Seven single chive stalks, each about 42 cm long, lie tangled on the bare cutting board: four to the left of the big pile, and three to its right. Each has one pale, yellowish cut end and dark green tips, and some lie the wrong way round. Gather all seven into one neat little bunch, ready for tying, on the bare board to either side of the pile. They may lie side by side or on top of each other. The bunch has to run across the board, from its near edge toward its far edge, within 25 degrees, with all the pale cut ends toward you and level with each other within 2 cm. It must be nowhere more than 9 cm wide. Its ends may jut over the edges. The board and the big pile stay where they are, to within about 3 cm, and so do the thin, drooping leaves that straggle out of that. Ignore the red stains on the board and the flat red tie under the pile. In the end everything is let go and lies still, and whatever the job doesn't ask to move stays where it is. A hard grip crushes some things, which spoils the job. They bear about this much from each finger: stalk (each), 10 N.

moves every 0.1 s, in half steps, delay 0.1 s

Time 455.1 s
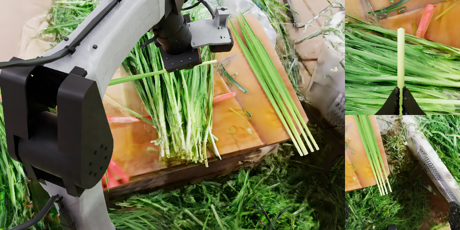C563 R565596318501589545600500499094 L492640346519598510513508401005

L576498467502554496500
L586498466502560494500
L586500468502560494500
L580506469498560496500
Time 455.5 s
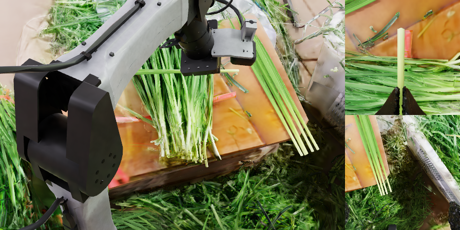C563 R565596318501589545600500499094 L504638342523597510487513402005

L578518465494560500500
L576524461492562503500
L575524457492562503500
L573522455492562503500
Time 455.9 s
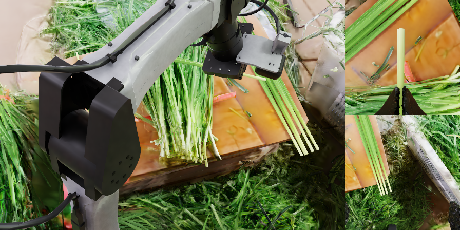C563 R565596318501589545600500499094 L517637338525597506460516410005

L573522455492562503500
L571522455490562503500
L571524453490560503500
L569526451490560503500
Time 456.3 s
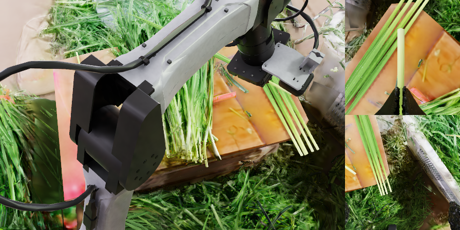C563 R565596318501589545600500499094 L530637334527596501436519425005

L567528449490562505500
L567530449488562505500
L565546450488560505500
L561564448486560507500
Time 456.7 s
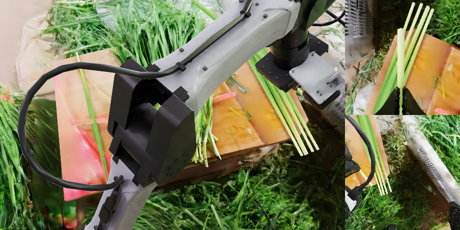C563 R565596318501589545600500499094 L543637329527596497418522447005

L541588453487548509500
L530604462486538507500
L514596471488526505500
L513596483490520503500
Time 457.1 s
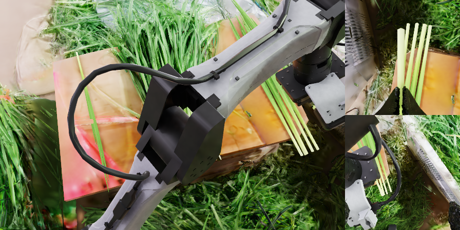C563 R565596318501589545600500499094 L548647323522597490408517463005

L515590491492514501500
L517586491492512499500
L513576489492510501500
L511574489490508501500
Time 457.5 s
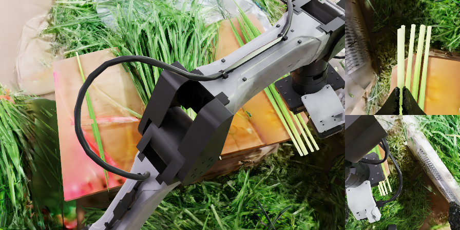C563 R565596318501589545600500499094 L549653324522597489407518467005

L509568487490508501500
L505568488490506501500
L503568486490506503500
L503564486490506503500
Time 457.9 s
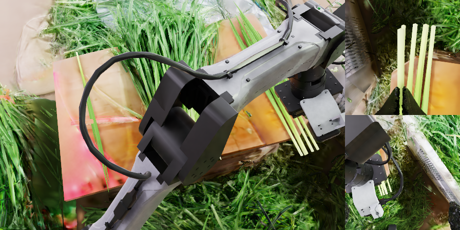C563 R565596318501589545600500499094 L550657324523597489407518467005

L505558488490506501500
L503562486490506503500
L501560484488506503500
L501556484488506503500
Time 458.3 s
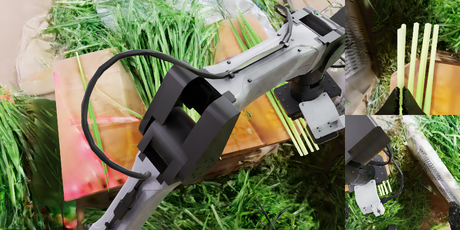C563 R565596318501589545600500499094 L550659324524597490407519468005

L501552484488506505500
L499550482488506505500
L499550482488506505500
L499546482488506505500
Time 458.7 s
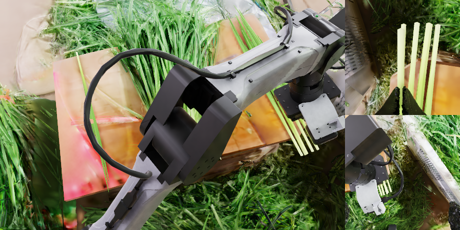C563 R565596318501589545600500499094 L551661324523597489407519468005

L497540484490504505500
L497526488492504503500
L500508494
hold
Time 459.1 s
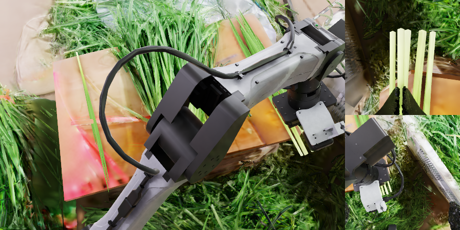C563 R565596318501589545600500499094 L550666322521597484406515469005

hold
hold
hold
hold
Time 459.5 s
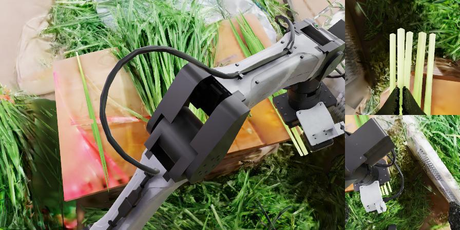C563 R565596318501589545600500499094 L550666322521596484406516470005

hold
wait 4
L500498502502498500510
L500498502500498500510
L500498502500498500506
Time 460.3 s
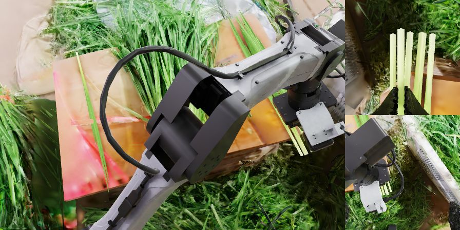C563 R565596318501589545600500499094 L550666322521596484406516470014

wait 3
L502486502502500498500
L502476502504500496500
L504450506507498491500
L505424510513498485500
L487400517515484485511
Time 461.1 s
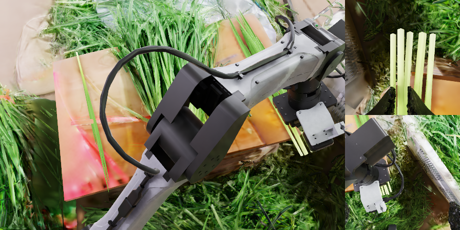C563 R565596318501589545600500499094 L550666322522596484406516470014

L467382522517470485511
L446392526513456489506
L428416537512446495500
L417444544508440499500
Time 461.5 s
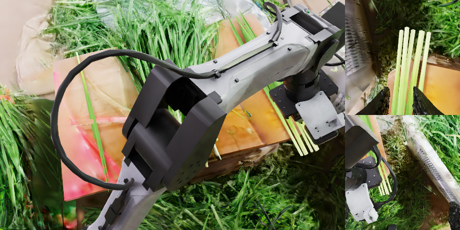C563 R565596318501589545600500499094 L545651323529595492413523457024

L415462542506438504500
L414466538504438504500
L418462537506438502500
L416462538508438501500
